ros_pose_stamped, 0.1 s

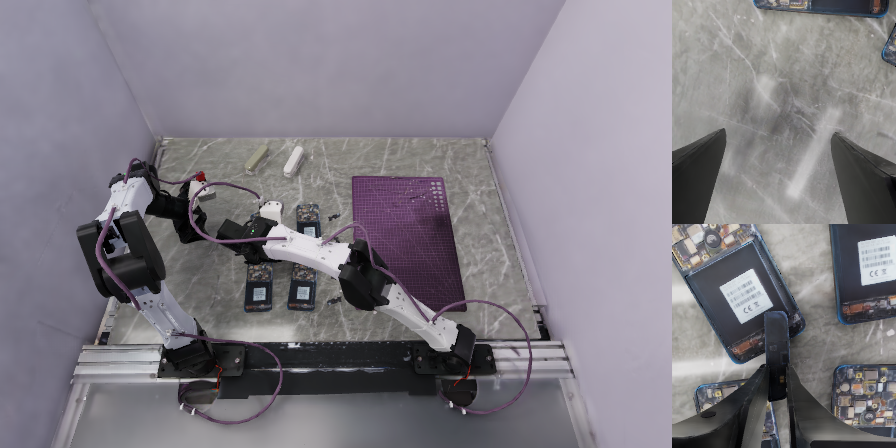R 292 149 39, 63 -11 -77, -9 -99 8, 16. L 348 341 91, 27 -63 -73, -91 -41 1, 86. Camera -181 10 954, 52 -3 -85, -1 -100 3
right_pose: {position: {x: 0.2922, y: 0.1488, z: 0.0389}, orientation: {x: 0.939, y: -0.029, z: 0.338, w: 0.051}}
right_gripper: {position: 0.0156}
left_pose: {position: {x: 0.3480, y: 0.3409, z: 0.0907}, orientation: {x: 0.782, y: -0.502, z: 0.307, w: 0.205}}
left_gripper: {position: 0.0860}

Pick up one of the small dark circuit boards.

right_pose: {position: {x: 0.2783, y: 0.1220, z: 0.0732}, orientation: {x: 0.938, y: 0.007, z: 0.347, w: 0.012}}
right_gripper: {position: 0.0000}
left_pose: {position: {x: 0.3473, y: 0.3086, z: 0.0897}, orientation: {x: 0.780, y: -0.506, z: 0.307, w: 0.206}}
left_gripper: {position: 0.0611}
